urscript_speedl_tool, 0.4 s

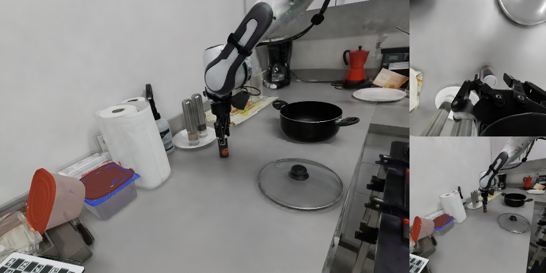R 23 398 753, 1 100 -1, -34 0 -94, 68. Camera 483, -6 45 89, 99 14 0

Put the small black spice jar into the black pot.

speedl(in_tool([-0.001, -0.001, 0.009, 0.00, 0.00, 0.00]), a=5)
rq_move(57)
